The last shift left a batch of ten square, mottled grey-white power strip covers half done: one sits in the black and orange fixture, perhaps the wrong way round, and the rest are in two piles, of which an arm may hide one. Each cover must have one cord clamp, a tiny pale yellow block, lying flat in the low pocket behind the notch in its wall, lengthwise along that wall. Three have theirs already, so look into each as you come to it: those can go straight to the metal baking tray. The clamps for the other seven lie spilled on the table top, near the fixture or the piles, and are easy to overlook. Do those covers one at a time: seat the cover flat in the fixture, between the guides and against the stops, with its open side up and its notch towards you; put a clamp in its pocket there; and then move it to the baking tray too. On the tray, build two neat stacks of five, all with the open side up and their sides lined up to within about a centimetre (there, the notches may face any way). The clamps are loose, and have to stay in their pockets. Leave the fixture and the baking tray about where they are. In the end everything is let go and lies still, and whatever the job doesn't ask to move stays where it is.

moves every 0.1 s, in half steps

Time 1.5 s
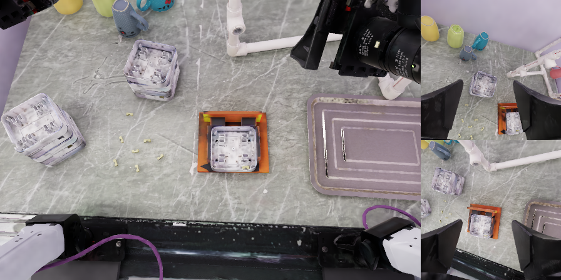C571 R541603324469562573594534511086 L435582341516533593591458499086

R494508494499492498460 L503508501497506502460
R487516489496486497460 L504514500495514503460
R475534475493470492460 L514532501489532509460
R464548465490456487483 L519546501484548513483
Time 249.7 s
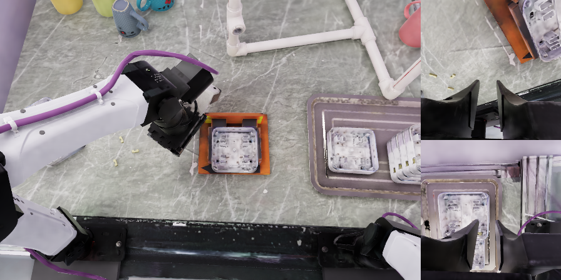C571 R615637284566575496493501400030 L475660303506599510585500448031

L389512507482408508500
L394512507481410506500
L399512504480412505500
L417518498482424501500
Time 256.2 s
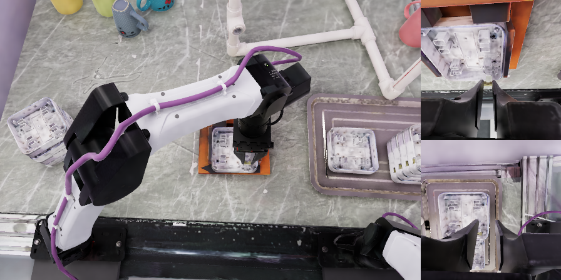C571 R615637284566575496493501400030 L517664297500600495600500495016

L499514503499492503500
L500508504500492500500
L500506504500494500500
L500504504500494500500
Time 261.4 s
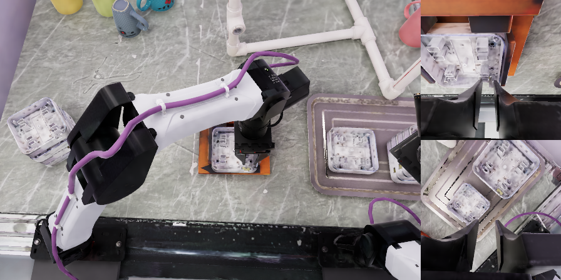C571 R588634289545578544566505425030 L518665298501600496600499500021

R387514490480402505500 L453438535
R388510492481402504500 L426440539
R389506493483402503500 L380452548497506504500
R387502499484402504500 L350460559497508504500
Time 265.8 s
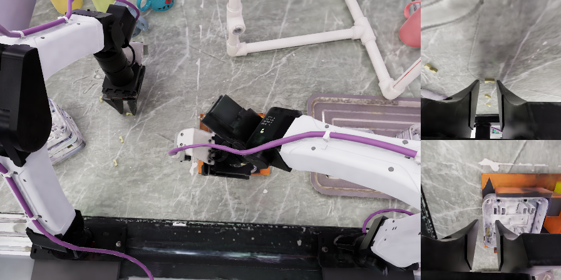C571 R505664291459591503501498600030 L444674332499600496599500488031

R523536492495502491500 L505508502
R525534491493502492500 L505508502
R525534491493502492500 L504508500
R526532490492502490500 L504506500
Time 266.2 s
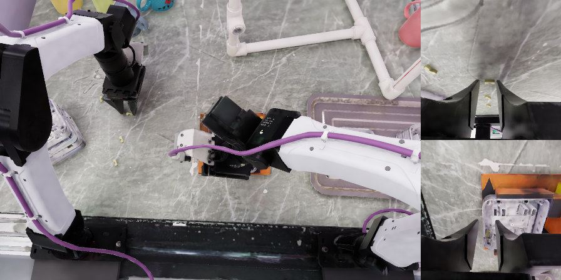C571 R506666291459591502501498600030 L444674332499600496599500488031

R522528490495502491500 L504506500
R512518493497500495500 L504502500
R508508498 L504500500
hold
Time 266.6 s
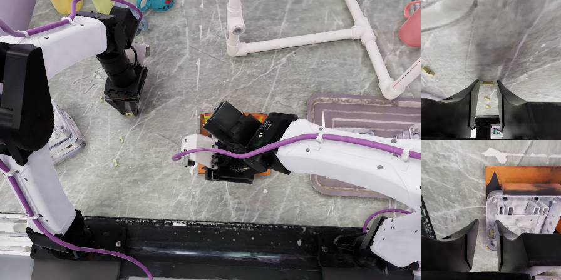C571 R508668289462593500501500600030 L445675331499600496599500486031

hold
hold
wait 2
R500500500500502500470 L500500500500500500479
R500500500500502500470 L500500500500500500479
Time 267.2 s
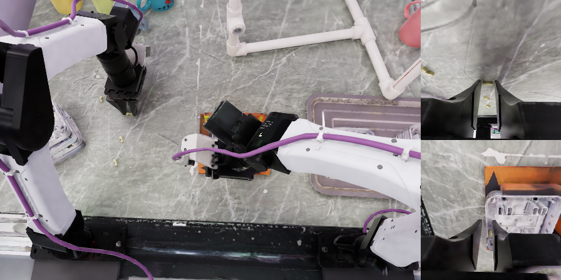C571 R508668290462592500501500600011 L445675331499600496599500486020

R500500500499502498481 L501500502500500500486
L501500502500500500495
R499498498 L500496500500500500494
R497496495501498497500 L500492500500500500494
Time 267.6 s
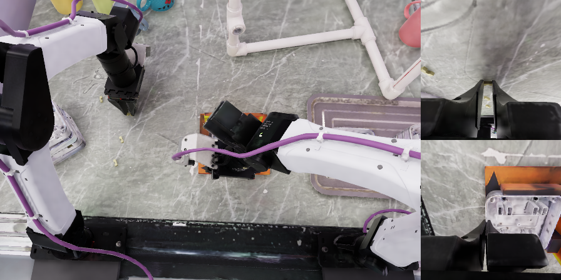C571 R508668289462592500501500600002 L445675331499600496599500486016

R496488493500498496499 L500480500500500500504
R497482495501500493499 L500466500
R496470493501500493499 L499452503
R495456491501500493499 L500440504
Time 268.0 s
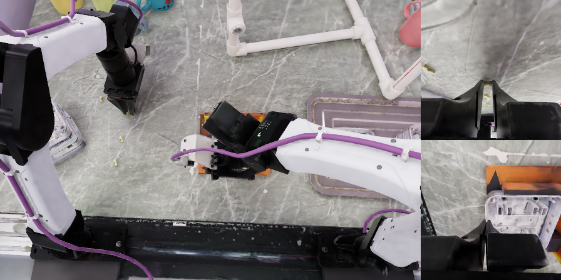C571 R508668289464593499501501600002 L445673332499600495599501486016

R494442494 L499440503
R495432496 L500442500
R502420499503506501499 L499452498
R510410501504510503499 L499458498
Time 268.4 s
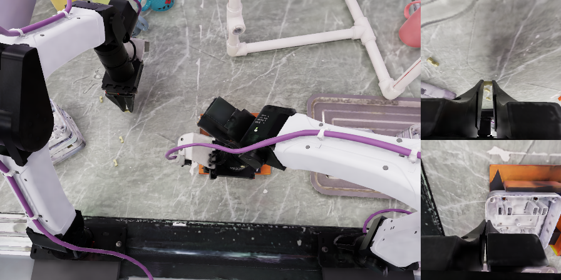C571 R508663288467594498501502600002 L445670332498600493599501486016

R538396502505524504499 L501464502
R565390505505536504499 L501466502
R609388506504558503499 L500466504506498499500
R640392509504574503499 L500466504506498499500
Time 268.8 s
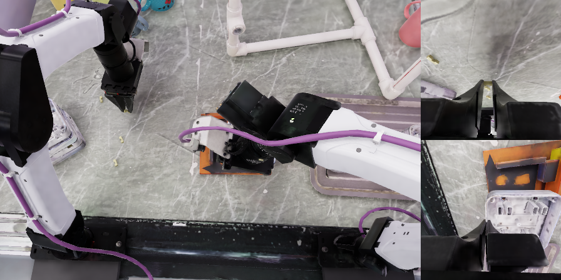C571 R517649289463593506517501599002 L445669331498600493599501486016

R667404503502584499499 L501468506506498499500
R682418494497588495499 L500478504
R689436491493592492499 L500494500
R690450488492592493499 L501504497
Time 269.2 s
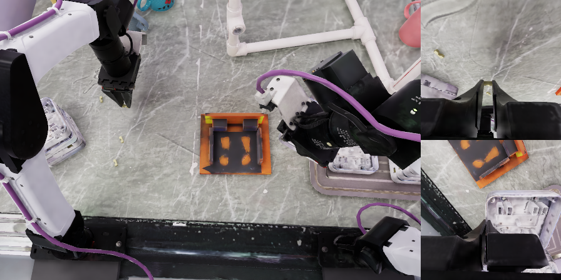C571 R542635293467591524559500581002 L445665332499600497599500486016

R691470485492592493499 L499506498
R690484483493592495499 L499508498
R687504483494590497499 L500508500
R685516482494586497499 L500506500
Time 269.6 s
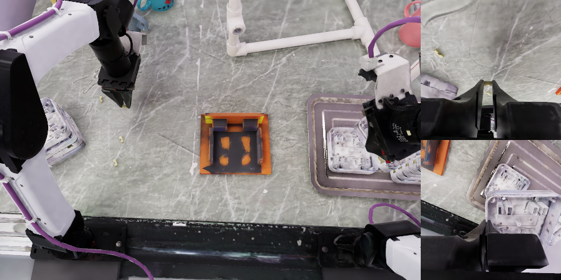C571 R573632294485592537593501537002 L445665332499600496599500486016

R666522485495574498499 L500506500
R645524490498564501499 L500506500
R608524497500546500499 L500506500
R580526508504532500499 L500506500
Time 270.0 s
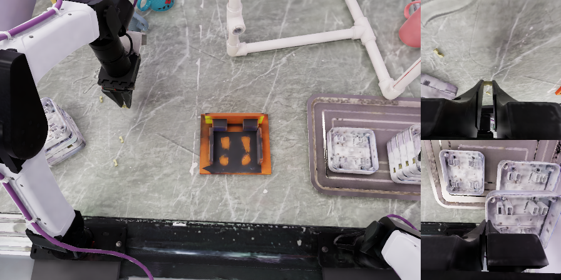C571 R597637290500594535600502496002 L445665332499600496599500487016

R545518514508514498499 L500506500
R524514514508504498499 L500506500
R510506513508498498499 L500506500
R502500512506496499499 L500506500
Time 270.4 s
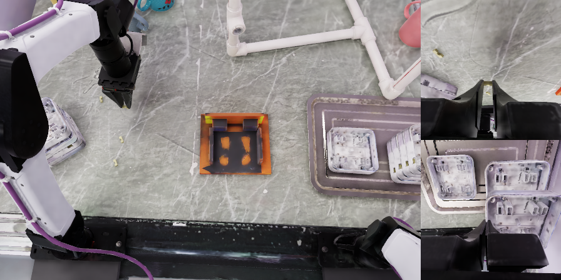C571 R601639291502593536600501491002 L445665332499600496599501487016

R501498511505496497499
R500496509503496498499
R501496506
R500498504
R500496504
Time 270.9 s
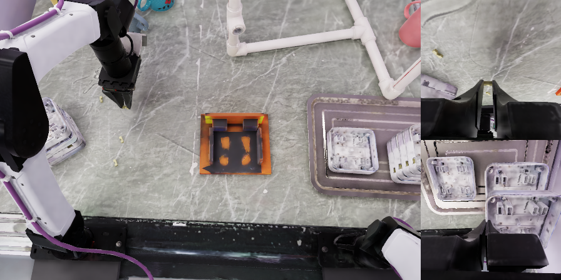C571 R601639292502593537600501491002 L445665332499600495599501487016

R500496504
R499498503
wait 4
R498498505
R498500513502498499499
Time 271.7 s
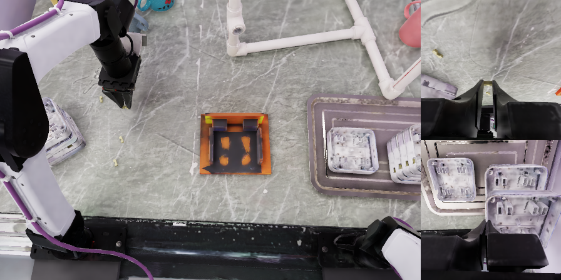C571 R601639292502593538600501492002 L445665332499600495599501487016

R498504524
R501508534
R503512537
R507514537
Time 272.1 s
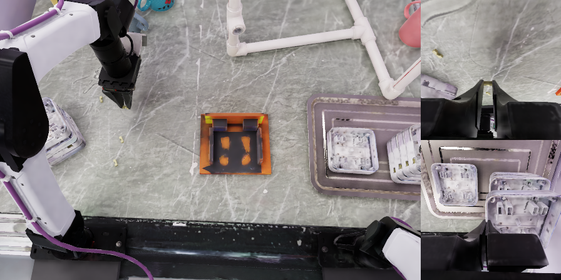C571 R600641296500592538600501497002 L445665332499600495599501487016

R509514529499508498499
R510516522501508497499
R510516513501508497499
R509518504499508498499
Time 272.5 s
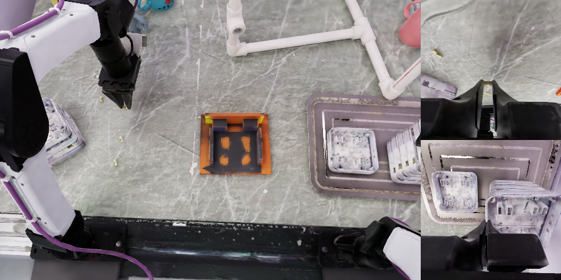C571 R600643300500592540600501497002 L445665332499600495599501487016

R506518499497508499499
R506514499496508497499
R506512499497508499499
R506508499497508499499
